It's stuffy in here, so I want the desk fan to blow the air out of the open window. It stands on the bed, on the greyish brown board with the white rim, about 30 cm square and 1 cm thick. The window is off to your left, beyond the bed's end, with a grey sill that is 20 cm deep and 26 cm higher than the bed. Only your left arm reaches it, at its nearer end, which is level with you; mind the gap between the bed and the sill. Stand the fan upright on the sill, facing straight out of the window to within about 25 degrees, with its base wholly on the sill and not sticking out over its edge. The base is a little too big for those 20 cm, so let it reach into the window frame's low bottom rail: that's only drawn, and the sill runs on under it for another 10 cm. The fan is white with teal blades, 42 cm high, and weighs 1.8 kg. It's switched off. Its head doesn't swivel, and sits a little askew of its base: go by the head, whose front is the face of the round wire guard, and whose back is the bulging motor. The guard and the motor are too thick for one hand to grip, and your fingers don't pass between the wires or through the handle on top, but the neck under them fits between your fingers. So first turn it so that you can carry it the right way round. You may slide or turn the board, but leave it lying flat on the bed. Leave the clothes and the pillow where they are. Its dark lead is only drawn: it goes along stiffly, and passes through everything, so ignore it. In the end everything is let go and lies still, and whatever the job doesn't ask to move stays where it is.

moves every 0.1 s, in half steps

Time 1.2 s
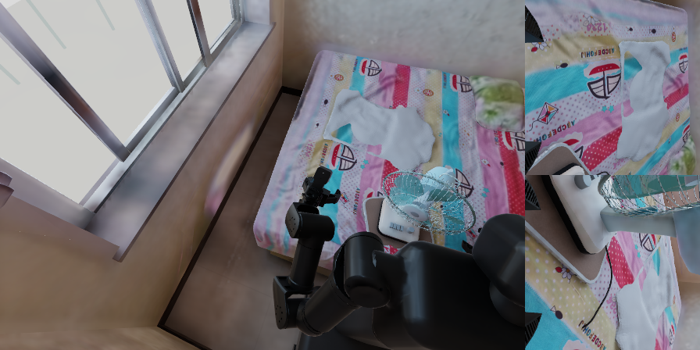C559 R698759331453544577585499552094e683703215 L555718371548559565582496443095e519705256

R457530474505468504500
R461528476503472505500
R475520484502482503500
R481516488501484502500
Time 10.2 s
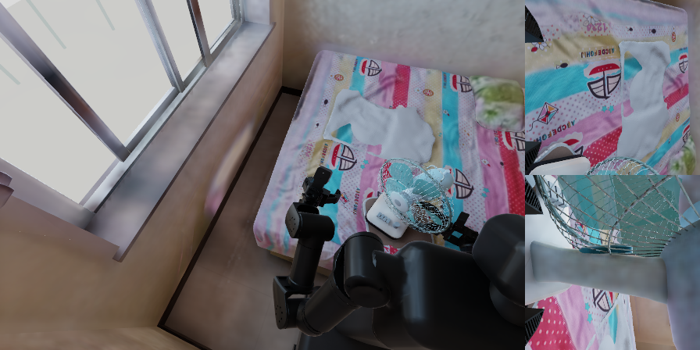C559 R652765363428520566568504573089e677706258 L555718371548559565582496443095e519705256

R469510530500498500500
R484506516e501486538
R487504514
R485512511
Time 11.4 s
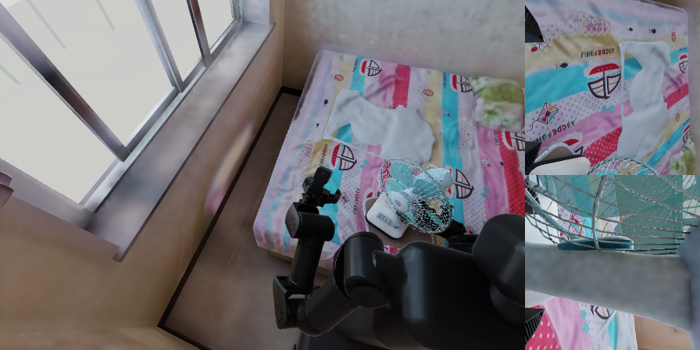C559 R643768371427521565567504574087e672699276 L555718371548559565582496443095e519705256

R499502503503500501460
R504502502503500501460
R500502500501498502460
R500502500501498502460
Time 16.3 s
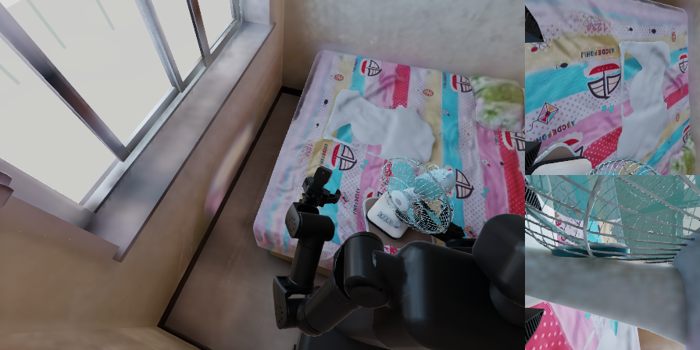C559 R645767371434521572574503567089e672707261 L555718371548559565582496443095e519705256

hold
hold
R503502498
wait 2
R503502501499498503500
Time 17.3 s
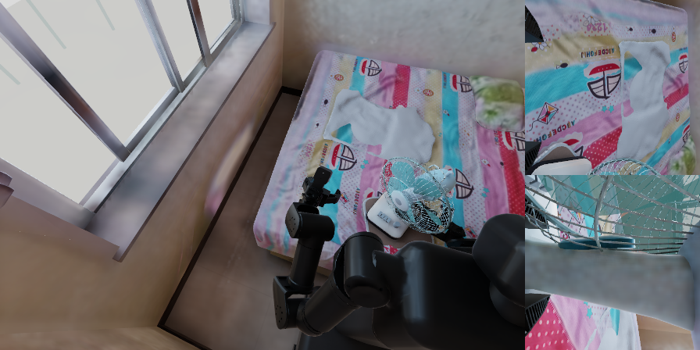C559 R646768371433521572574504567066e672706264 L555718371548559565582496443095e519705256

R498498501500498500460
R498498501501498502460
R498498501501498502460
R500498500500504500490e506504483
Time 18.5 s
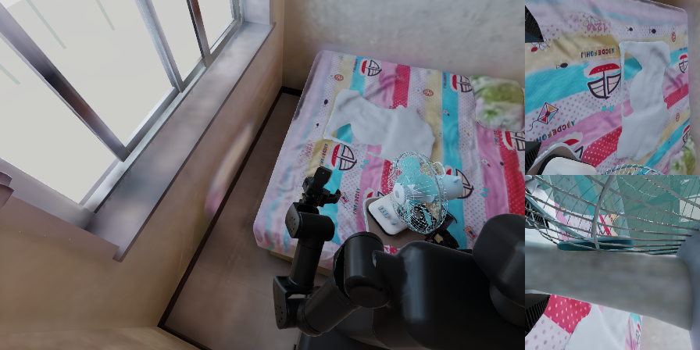C559 R652768371465521591594504535066e670710244 L555718371548559565582496443095e519705256

R513500490498534501490
R514500492498536501490
R514500492501536502490e488502479
R513502490501534502490e493502488
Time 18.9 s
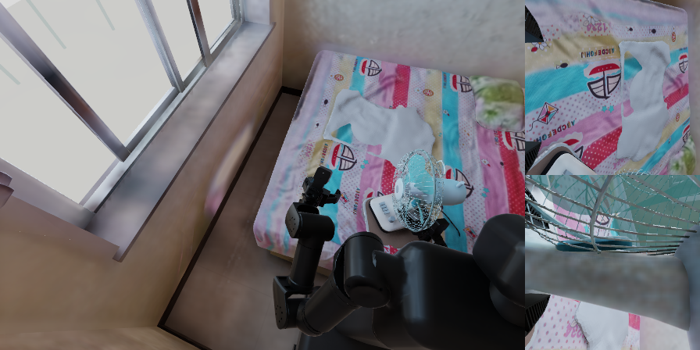C559 R656768370490520597599504510066e666712239 L555718371548559565582496443095e519705256

R510504490500532500490
R510502490498534501490
R510504490498536501490
R513502490500536500490e488500511
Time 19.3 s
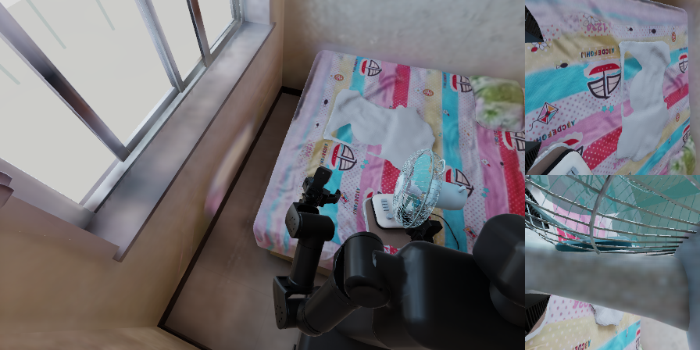C559 R658768368510521597599504489067e660712237 L555718371548559565582496443095e519705256

R513504490500536500490e495500519
R508504491500532500490
R507504492498534501490
R507504492498536501490
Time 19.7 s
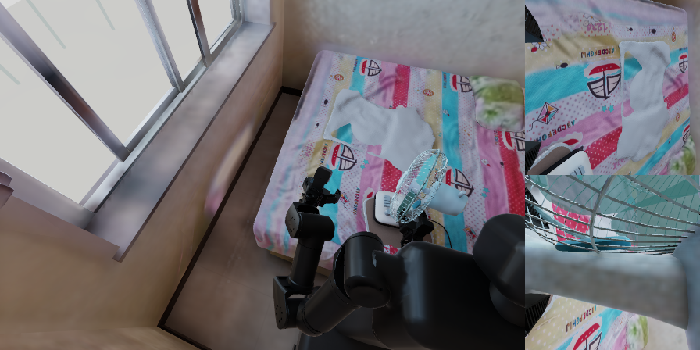C559 R660767366538520590592504461066e655712242 L555718371548559565582496443095e519705256

R508504491498536501490e495496551
R506504494498526501490
R501504497499516498490
R501504497499510498490
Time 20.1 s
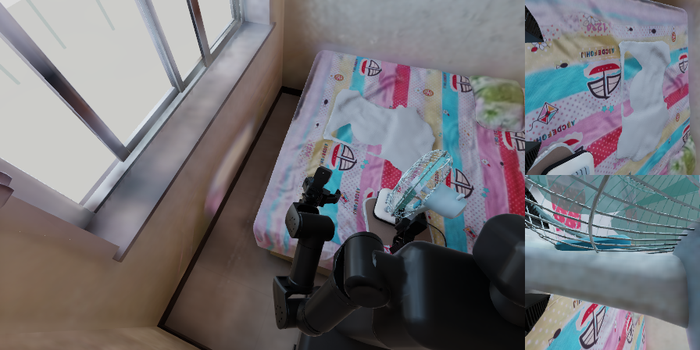C559 R661767365553520582583505445066e654711250 L555718371548559565582496443095e519705256

hold
R502504499
R502504499
R502504499
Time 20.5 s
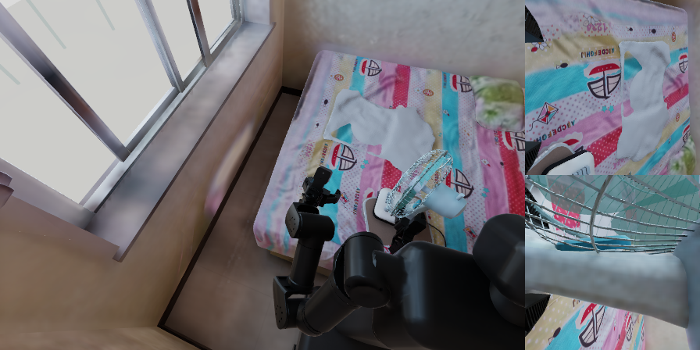C559 R661767365554520582583505444066e654711251 L555718371548559565582496443095e519705256

R502504499
R502504499
R501504497
R501504497
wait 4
R501502497498500501522
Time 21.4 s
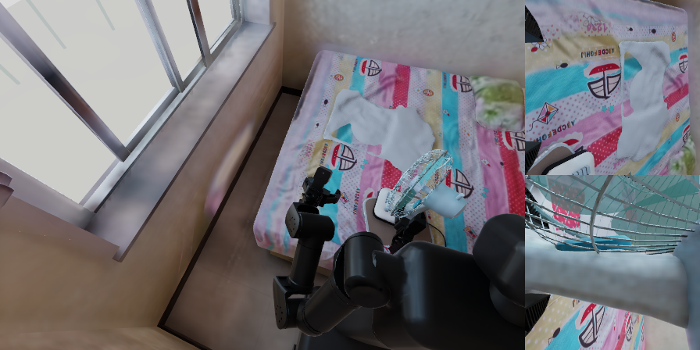C559 R661768365554520582583504445067e654711251 L555718371548559565582496443095e519705256

R502502499498500501522
R500500500501500502519
R497496502503500501509
R497496502
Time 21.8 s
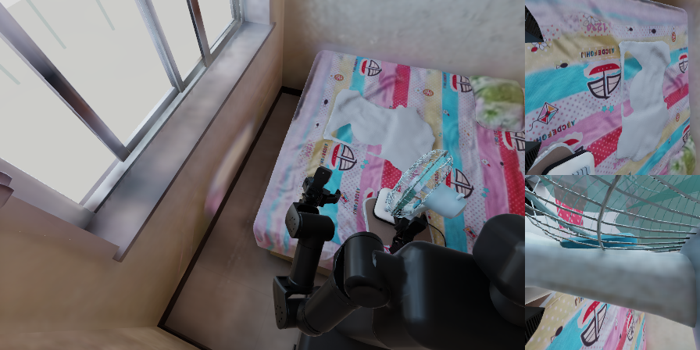C559 R662769365554521582583504445087e654711251 L555718371548559565582496443095e519705256

R499496503
R499496503
hold
R487494482500496500500
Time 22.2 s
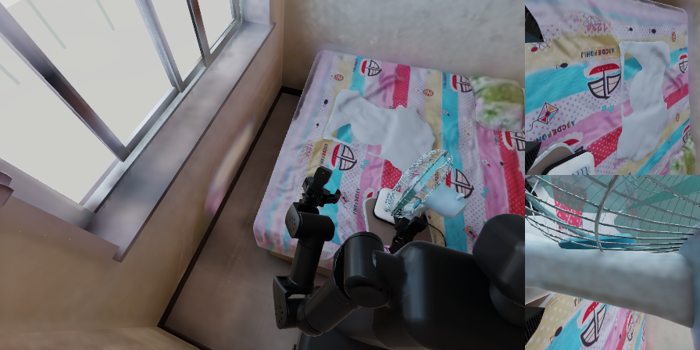C559 R661768365553521582583504445087e655711250 L555718371548559565582496443095e519705256

R474490467500490500500
R464492445500482500500
R460488438500478500500e564500435
R470492452500484500500e558498460
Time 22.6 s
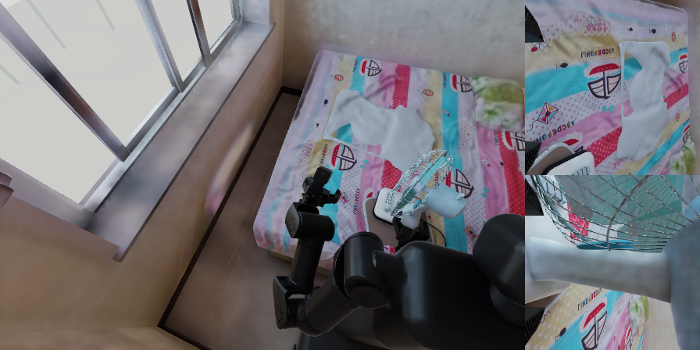C559 R656766355544521587589504454087e664712239 L555718371548559565582496443095e519705256

R481488467500476500500
R487482469500466500500
R509488467500462496500
R509486476501462497500
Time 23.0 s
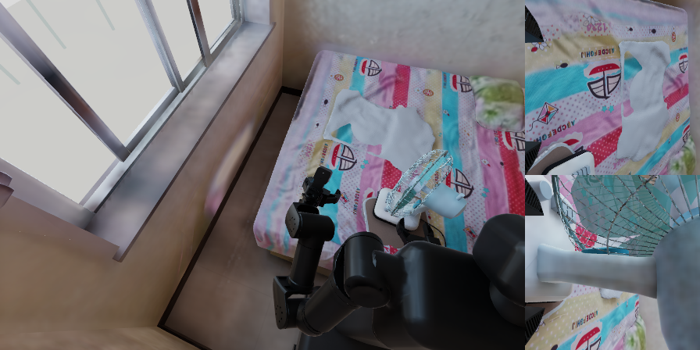C559 R655763350522520595597503477087e679708231 L555718371548559565582496443095e519705256

R520482486502464496500
R522482490502464496500
R527478494502464496500
R528472496504464495500
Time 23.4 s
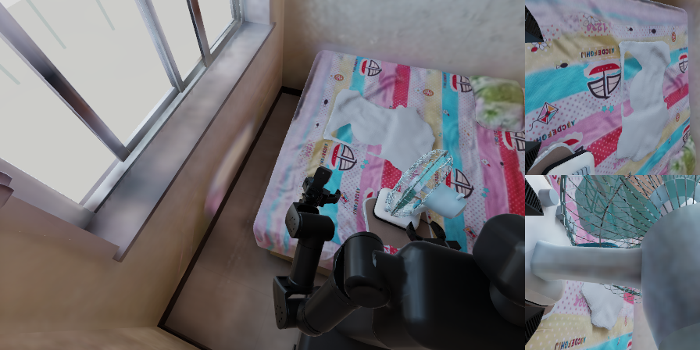C559 R659759348497518598600501503087e694701228 L555718371548559565582496443095e519705256

R525468495505464497500
R522466494505464497500
R523462496504464495500
R521462497505464497500
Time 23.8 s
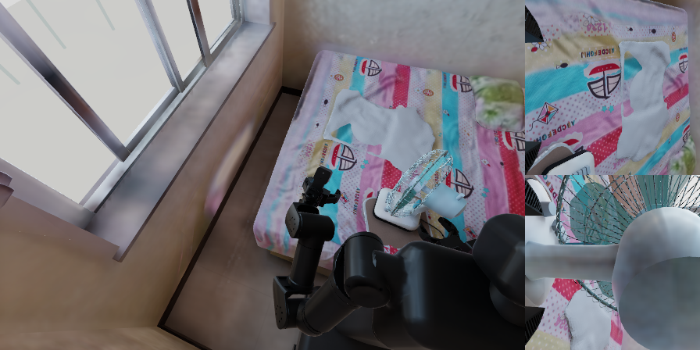C559 R662753346474516595596499527087e704694228 L555718371548559565582496443095e519705256

R519460501507464496500
R519466501507466496500
R521470504505466497500
R520474507505466497500
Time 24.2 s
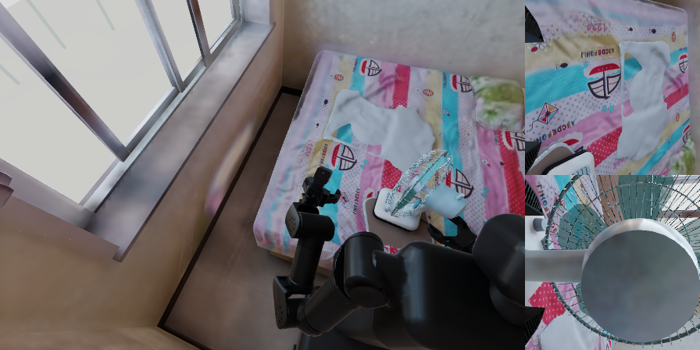C559 R665745346446512583584496554087e710689232 L555718371548559565582496443095e519705256

R521478513507466496500
R521482516507466496500
R518484520505466497500
R519486521505466497500
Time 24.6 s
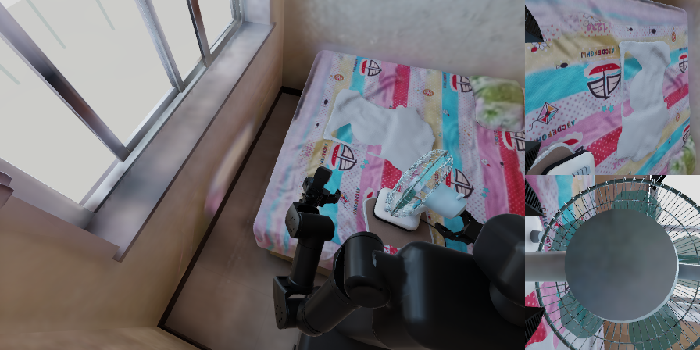C559 R667741348426510566566492575087e710689240 L555718371548559565582496443095e519705256

R516490521505476497500
R514494517503488498500
R508498507
R505500504
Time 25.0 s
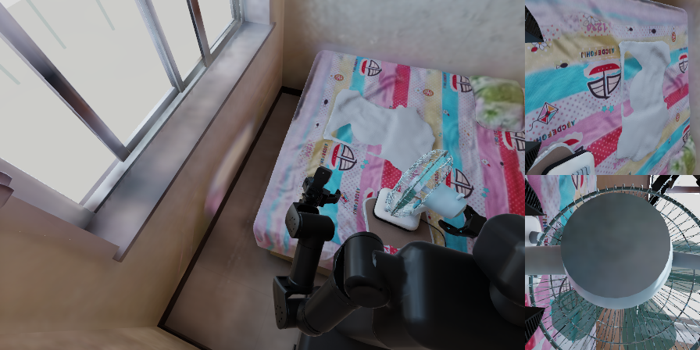C559 R669740350420509560559490580087e708691247 L555718371548559565582496443095e519705256

hold
hold
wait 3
R487500510500496500500
R472500519501492502500
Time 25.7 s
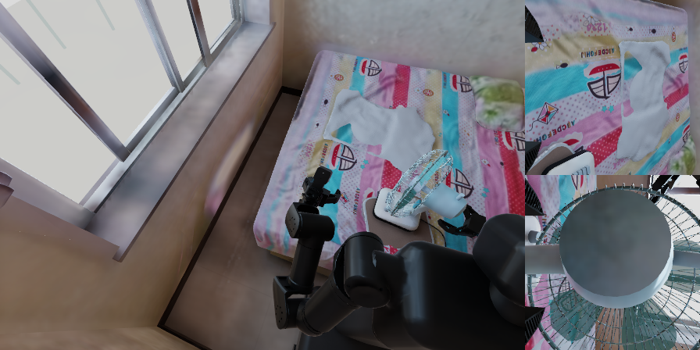C559 R668740351420509559558490581087e707691248 L555718371548559565582496443095e519705256

R455502530501490502500
R448506534500488500500
R460504527500490500500
R476502518
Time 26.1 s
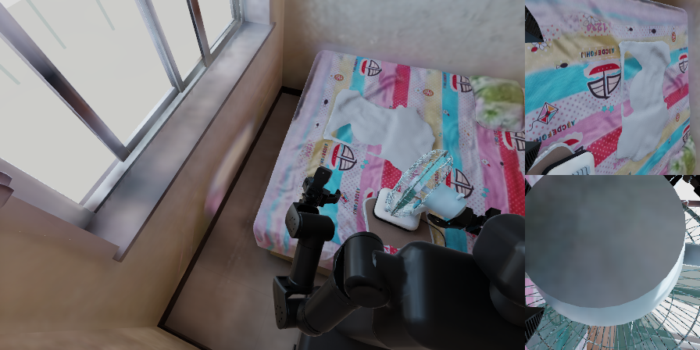C559 R659740357415508553552490585087e701694257 L555718371548559565582496443095e519705256

R491506508499498498460
R497504502499498498460
R499504498500498500460
R499504498500500500460
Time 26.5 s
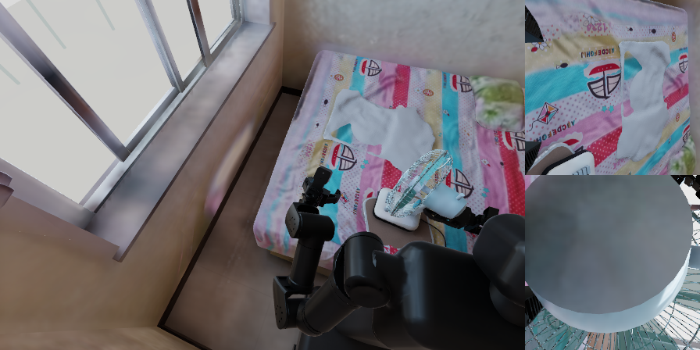C559 R658740357414508551550489586051e701694258 L555718371548559565582496443095e519705256

R502502503500502500460
R502502503498502501460
R503502501498502501460
R500502500500508500490
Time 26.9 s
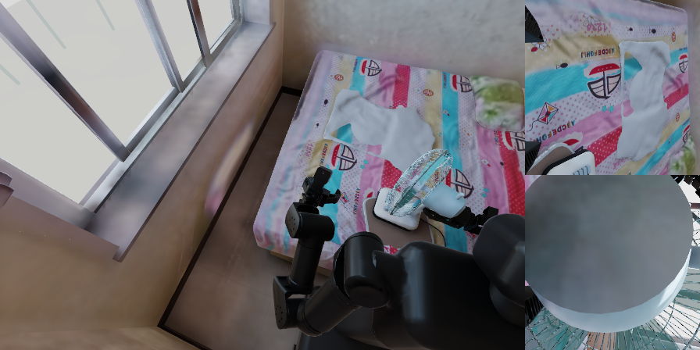C559 R657740358415508552552489585051e701694257 L555718371548559565582496443095e519705256

R497502499500514500490
R495502496498524501490
R493502495498532501490
R488502491498534501490
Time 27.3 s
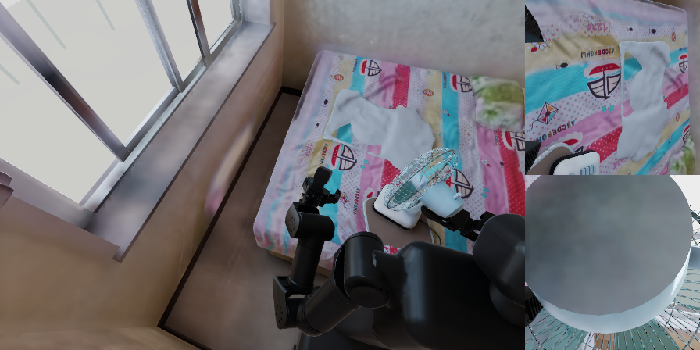C559 R657740359428508569568489573051e705693249 L555718371548559565582496443095e519705256

R482502489500532500490
R478502490500532500490
R476502491498534501490
R477502492498534501490
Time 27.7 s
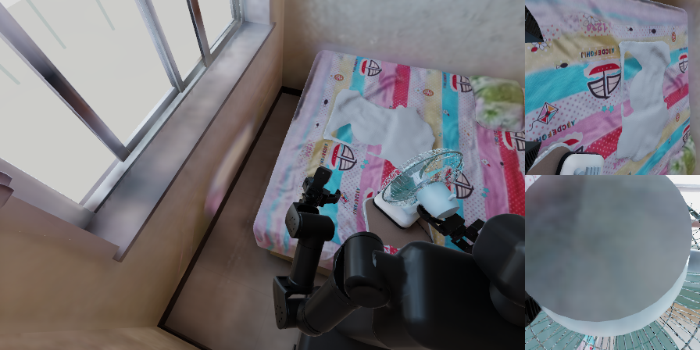C559 R655740360449508586585489552051e706693240 L555718371548559565582496443095e519705256

R475502493499532503490
R476502495499532503490
R476502498499534503490
R475502501498534501490
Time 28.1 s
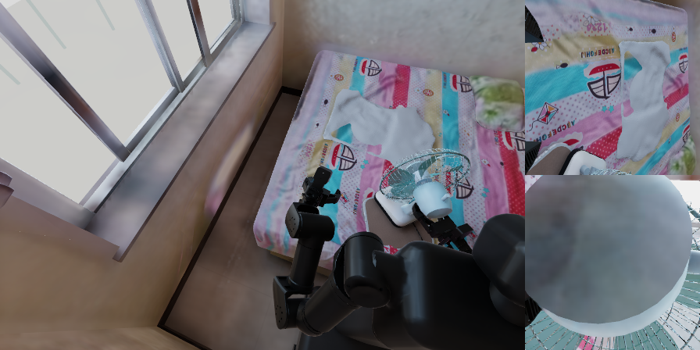C559 R653740361473508596595489528051e702697236 L555718371548559565582496443095e519705256

R473502502499534503490
R474502503499534503490e446536487
R476502502499534503490e439538491
R479502503499534503490
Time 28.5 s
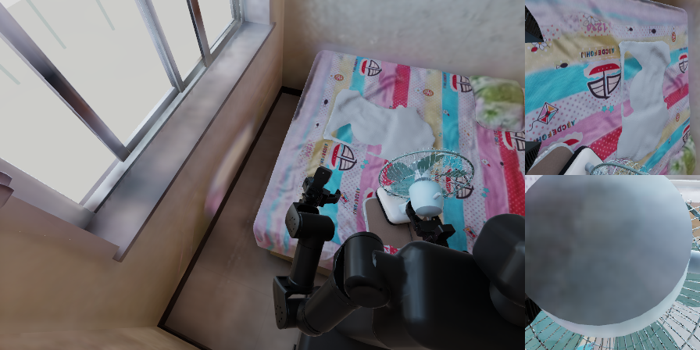C559 R650740362496508600599489505051e693702235 L555718371548559565582496443095e519705256

R480502505499536503490
R479502507499536503490
R479504507499534503490
R482504508498534501490
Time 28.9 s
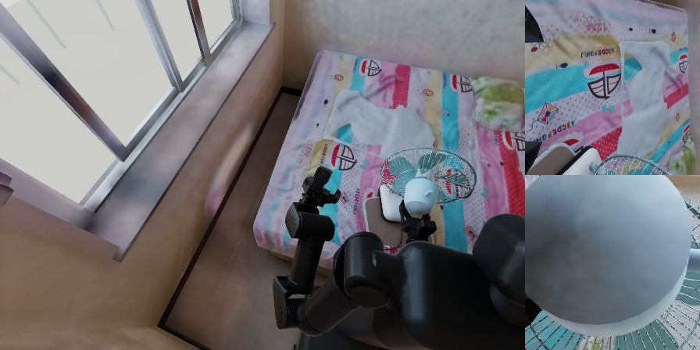C559 R647740364526508596596489475052e677709238 L555718371548559565582496443095e519705256

R482504508498536501490
R482504506498536501490
R483504503498534501490
R488504503500520500490
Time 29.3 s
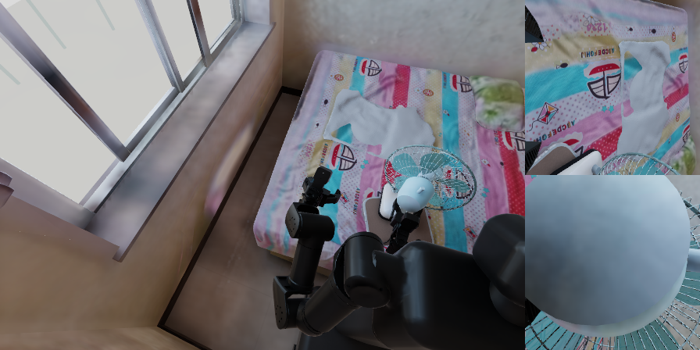C559 R644740364549508587587489452052e662712245 L555718371548559565582496443095e519705256

R488506500500518500490e475498537
R487504498500524500490e466496545
R483504498498520501490
R483504498498516501490
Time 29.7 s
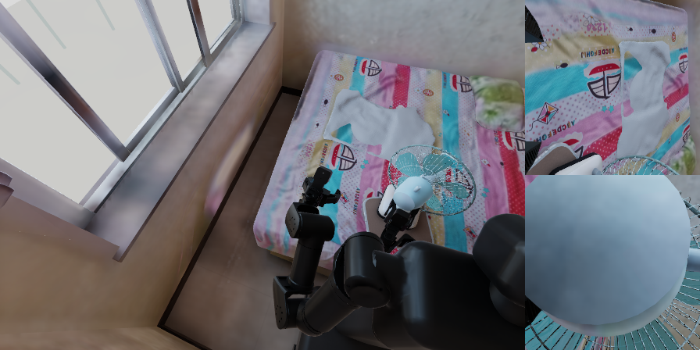C559 R643740364562508578578490439052e655711252 L555718371548559565582496443095e519705256

R485504497500516500490
R488504500500508500490
R489504504
R492504502
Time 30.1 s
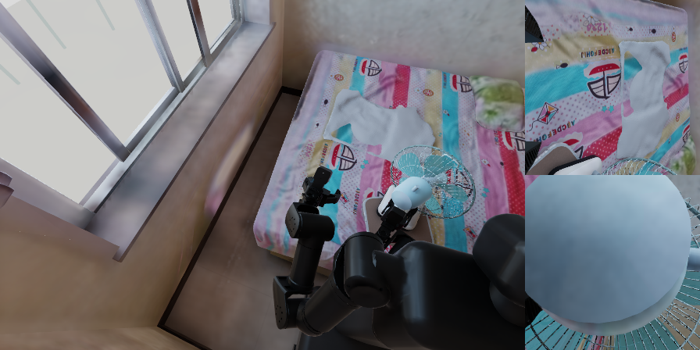C559 R643740363567507573574490433051e655709258 L555718371548559565582496443095e519705256

R491504501
R491504501
R492504502
R492504502
R492504502
R491504501
R491504501
R492504502
R492504502
R492504502
R491504501498496501540
R491504501498496501540
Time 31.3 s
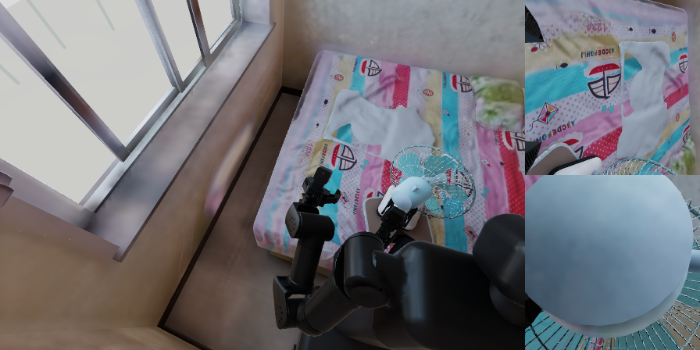C559 R642740364567508574575489434062e655709258 L555718371548559565582496443095e519705256

R491502501499498503540
R500500500501500502523
R500500500500500500509
hold
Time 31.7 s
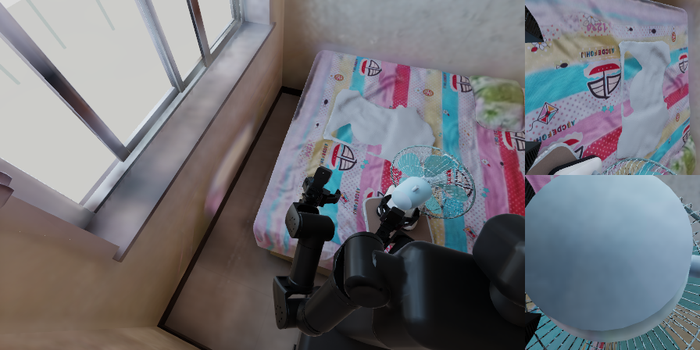C559 R641740364566508575575490435095e655710257 L555718371548559565582496443095e519705256

hold
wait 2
R492498486500494500500 L514514496503502498500
R484498472500486500500 L529526495504506495500
R476498458500478500500 L545546486502508492500
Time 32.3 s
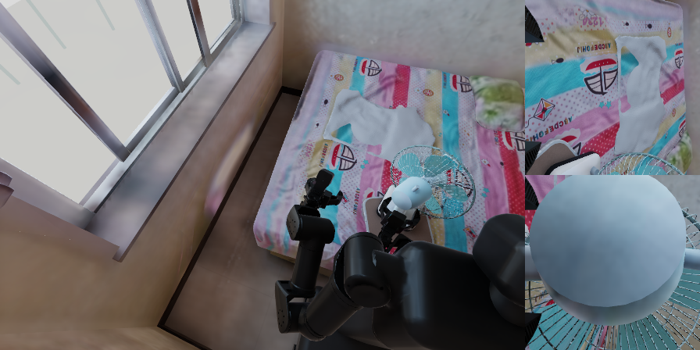C559 R640740360561508579579489440095e658710253 L559721371551555566581497441095e520705252

R473496453500474500500 L552550486505508493500
R474496455500476500500e533506437 L551554484504508491500e487482466
R477498460501476502500e531504438 L552552486504508491500e474478476
R484502461499476505500 L550556483503508494500
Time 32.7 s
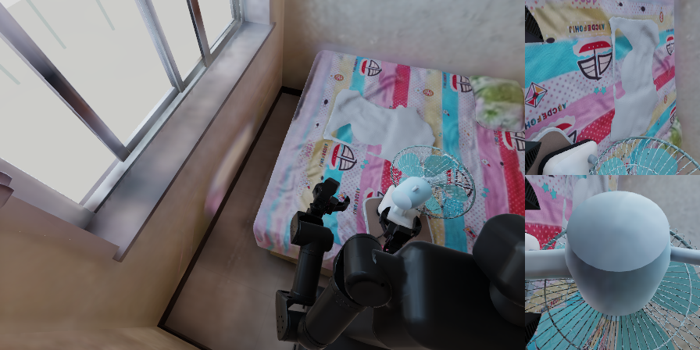C559 R635739353548508587588490453095e665711243 L568728370556549566578495437095e519702247

R489500465499478503500 L555552482503510494500
R487498469499476503500 L555548482504508491500e482490497
R489498472500474504500 L556548484504508491500e474490503
R496500472499478503500 L554552481503508494500
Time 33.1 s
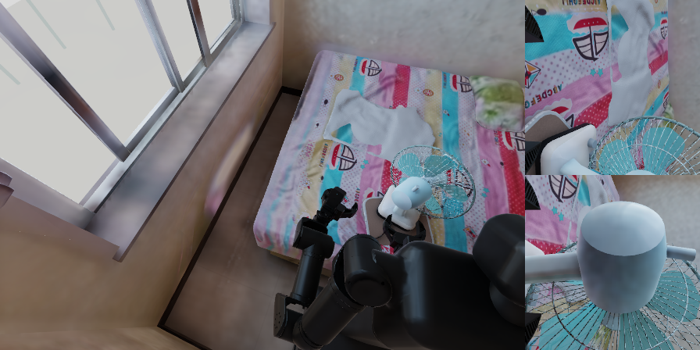C559 R633739346531509595595491470095e677709236 L581739367564542564573493432095e517701246

R497500474498478504500 L557546483505506493500
R499500475499474505500 L560542484504506491500e495504515
R503500477499476505500 L558540485504506491500e485504522
R508500477498478504500e547476473 L559540482503504494500
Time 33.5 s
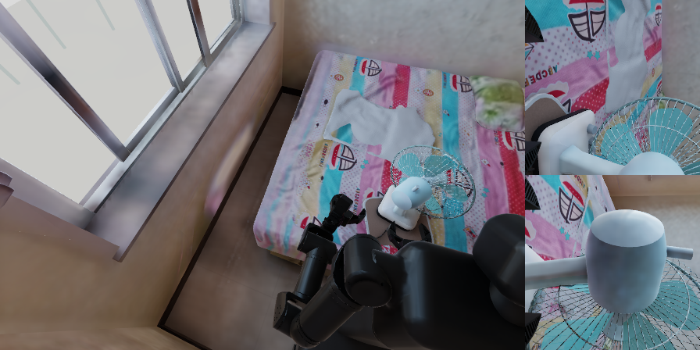C559 R633740341513511598599494487095e688705231 L592746364568536564570492429095e517702248

R509498479498476504500e547474473 L565538481503504494500
R516502479498478504500 L563532485505504493500e509512520
R521500481496480505500 L561530486505500493500e505512525
R526500481496478505500 L565532481503500494500
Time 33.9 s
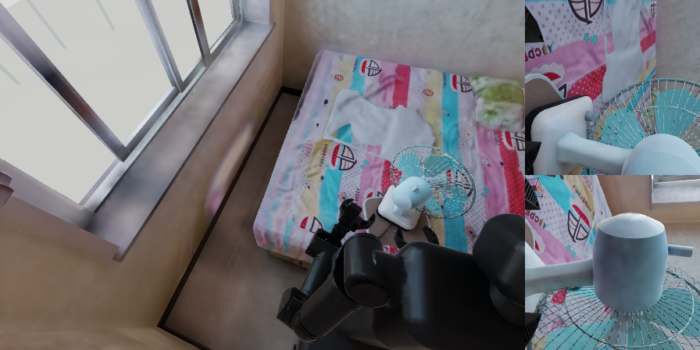C559 R636740337497514599600498504095e698698227 L604753361570530564569491428095e520704251

R527498480498478504500 L568528477503502494500
R540498477495478503500 L565524481506500494500e522514522
R547498473495478503500 L566524483506498494500e519514528
R552496475496480500500 L567524480504500495500
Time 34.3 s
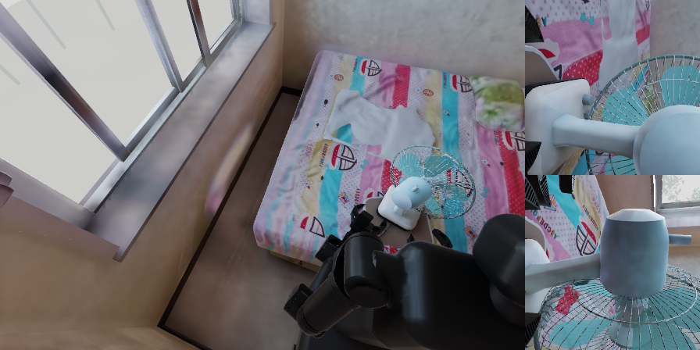C559 R644741331480518596598501520095e709688224 L617757357571525566570491429095e525707255

R554496474496484500500 L569520479503498494500
R562494471496488500500 L570518481503496494500e533516525
R560496472495490499500 L567520480504496495500e524514534
R560496472495490499500 L551514484
